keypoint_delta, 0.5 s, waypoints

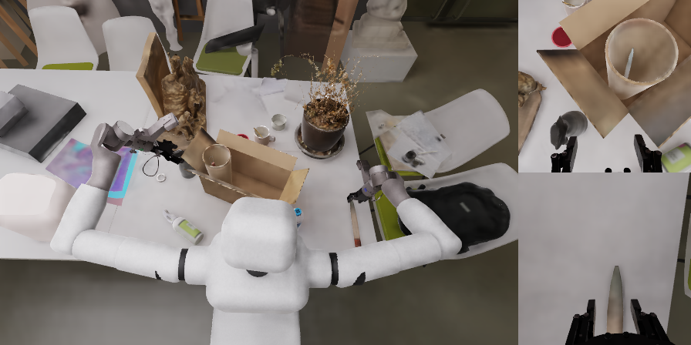R 462 1161 509, -7 100 6, 100 7 -2, 43. L -312 899 594, 49 83 27, 48 1 -88, 69. Camera 1215, 1 87 49, 100 -1 0

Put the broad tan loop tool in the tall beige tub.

R504540497495499500504500498 L500500500503500496498500504
